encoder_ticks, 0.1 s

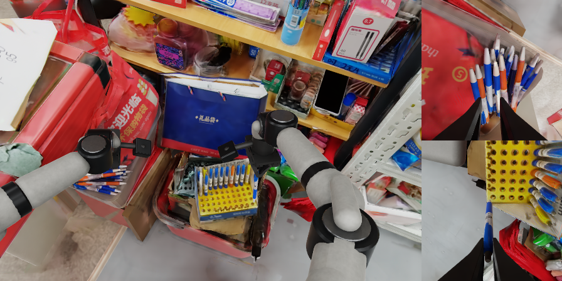R joints -66 29 -73 -54 -1 5 -84, 487 -222 107, -32 -1 -95, 93 18 -32, 8. L joints -53 32 -63 -88 -24 49 -71, 514 174 104, 8 13 -99, -99 -7 -9, 18. Camera 101 -82 970, 49 -1 -87, 1 -100 2
1298,2376,1213,1434,2037,2106,1098,8,1446,2416,1329,1043,1776,2607,1240,18

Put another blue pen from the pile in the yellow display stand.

1307,2361,1226,1459,2026,2096,1098,2,1464,2372,1347,1094,1772,2596,1240,13
